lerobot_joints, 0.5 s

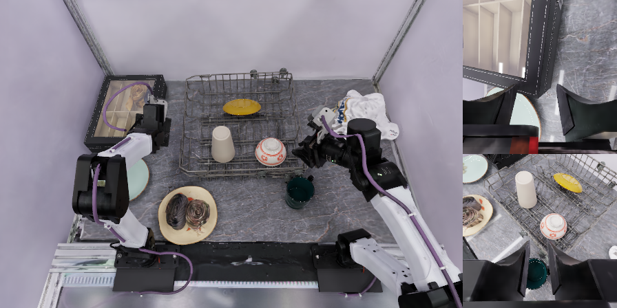R joints 15 50 50 -27 -30 -14, 248 -151 256, 61 70 -39, 75 -66 -1, 28. L joints -6 95 55 -9 -25 7, 399 339 85, 64 35 -69, 10 -92 -38, 64. Camera -171 9 950, 50 4 -87, 1 -100 -4
{"right_j1.pos": 14.8, "right_j2.pos": 49.7, "right_j3.pos": 50.3, "right_j4.pos": -27.2, "right_j5.pos": -30.4, "right_j6.pos": -13.6, "right_grip.pos": 32, "left_j1.pos": -5.6, "left_j2.pos": 94.6, "left_j3.pos": 55.1, "left_j4.pos": -9.0, "left_j5.pos": -24.7, "left_j6.pos": 6.5, "left_grip.pos": 75}

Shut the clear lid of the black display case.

{"right_j1.pos": 14.8, "right_j2.pos": 49.7, "right_j3.pos": 50.3, "right_j4.pos": -27.2, "right_j5.pos": -30.4, "right_j6.pos": -13.6, "right_grip.pos": 33, "left_j1.pos": -20.8, "left_j2.pos": 73.5, "left_j3.pos": 56.9, "left_j4.pos": -24.3, "left_j5.pos": -40.1, "left_j6.pos": -8.8, "left_grip.pos": 74}
